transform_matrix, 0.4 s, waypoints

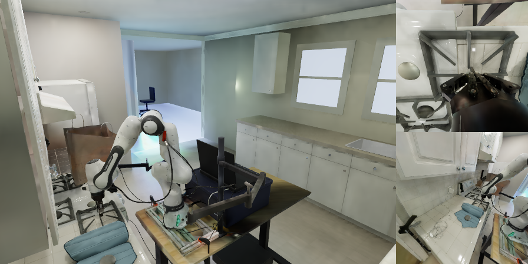R 370 -221 25, 0 3 -100, 6 100 3, 0. Camera 604 1079 887, -57 -77 -28, -80 60 0
matrix: -0.998 0.061 -0.004 0.370 0.061 0.998 0.034 -0.221 0.006 0.033 -0.999 0.025; gripper: 0.000

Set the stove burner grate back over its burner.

matrix: -0.998 0.056 -0.003 0.374 0.056 0.998 -0.005 -0.228 0.003 -0.005 -1.000 0.019
